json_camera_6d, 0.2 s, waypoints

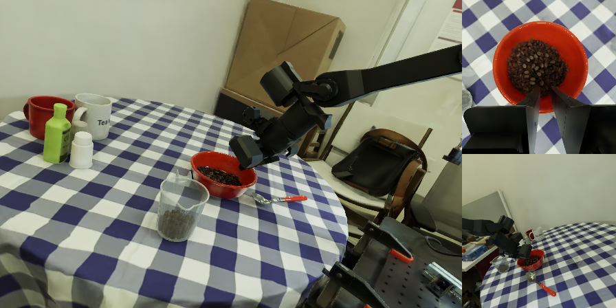R 33 27 614, -58 56 59, 65 -11 75, 14. Camera 338, 29 -88 -38
{"arm": {"position": [0.033, 0.027, 0.614], "rotation": [-0.487, -0.822, 0.295, 0.649, -0.115, 0.752], "gripper": 0.014}}

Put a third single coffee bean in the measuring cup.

{"arm": {"position": [0.032, 0.028, 0.615], "rotation": [-0.491, -0.822, 0.290, 0.649, -0.123, 0.751], "gripper": 0.014}}
